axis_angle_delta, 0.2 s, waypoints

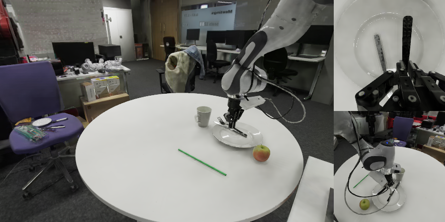R 489 -244 79, -1 0 -100, 25 97 0, 12. Camera 174 563 555, 63 -65 -43, -72 -69 -2

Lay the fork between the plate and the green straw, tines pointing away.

position: -1.0 5.4 1.8; rotation: 0.00 -0.02 1.00 4.1; gripper: 0.0
